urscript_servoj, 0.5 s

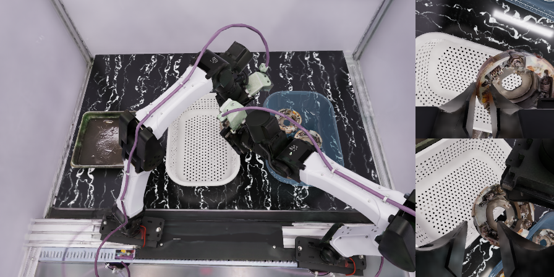R joints 53 78 61 -11 5 -12, 265 15 226, 59 65 -49, 80 -55 23, 41. L joints -37 119 123 -73 11 25, 348 24 206, 18 -37 -91, -90 -44 -1, 18. Camera -161 -2 973, 47 10 -88, 13 -99 -4
servoj([0.9229, 1.3666, 1.0596, -0.1999, 0.0807, -0.2176]) # right
rq_move(133) # right
servoj([-0.6484, 2.0761, 2.1520, -1.2689, 0.1844, 0.4384]) # left
rq_move(202) # left

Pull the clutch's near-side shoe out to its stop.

servoj([0.9329, 1.3667, 1.0613, -0.1779, 0.0915, -0.1975]) # right
rq_move(134) # right
servoj([-0.6490, 2.0860, 2.1414, -1.2613, 0.1792, 0.4339]) # left
rq_move(255) # left
